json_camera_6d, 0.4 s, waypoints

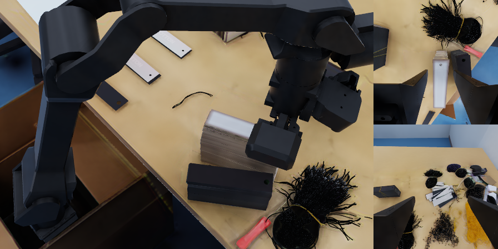R 327 45 479, 58 -11 81, 69 60 -41, 86. L 134 8 699, 0 53 85, -38 78 -49, 43. Camera 725, 0 -54 -84
{"right": {"position": [0.327, 0.045, 0.479], "rotation": [0.444, -0.790, -0.423, 0.687, 0.603, -0.406], "gripper": 0.086}, "left": {"position": [0.134, 0.008, 0.699], "rotation": [0.926, 0.321, -0.200, -0.378, 0.785, -0.492], "gripper": 0.043}}

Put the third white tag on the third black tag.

{"right": {"position": [0.327, 0.045, 0.479], "rotation": [0.443, -0.790, -0.424, 0.687, 0.602, -0.406], "gripper": 0.086}, "left": {"position": [0.135, 0.009, 0.702], "rotation": [0.925, 0.322, -0.203, -0.381, 0.781, -0.495], "gripper": 0.044}}
